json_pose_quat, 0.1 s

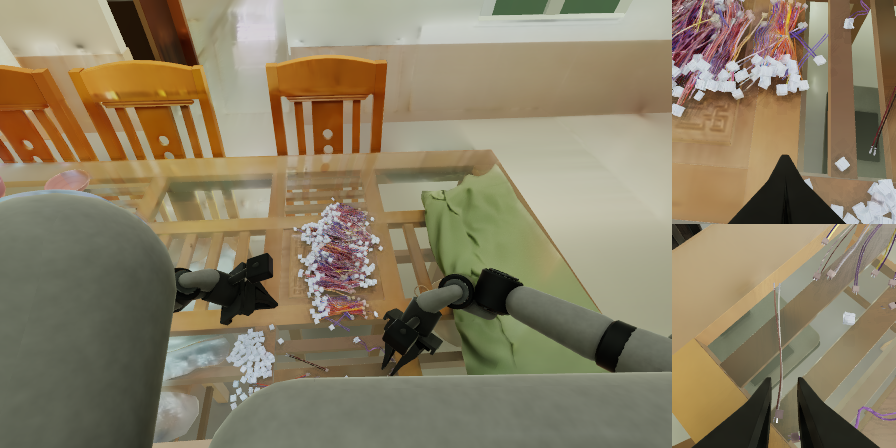R 291 -44 30, -52 48 -71, 67 74 0, 16. L 405 183 63, 10 -70 -70, -99 -13 -1, 0. Base. Camera 63 58 654, 69 -1 -73, -2 -100 0
{"right": {"position": [0.291, -0.044, 0.030], "rotation": [0.356, -0.331, -0.863, -0.139], "gripper": 0.016}, "left": {"position": [0.405, 0.183, 0.063], "rotation": [0.251, 0.692, -0.610, 0.292], "gripper": 0.000}, "base": [0.000, 0.000, 0.000]}

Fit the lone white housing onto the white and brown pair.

{"right": {"position": [0.287, -0.041, 0.030], "rotation": [0.359, -0.327, -0.863, -0.138]}, "left": {"position": [0.406, 0.186, 0.062], "rotation": [0.248, 0.697, -0.606, 0.292]}}
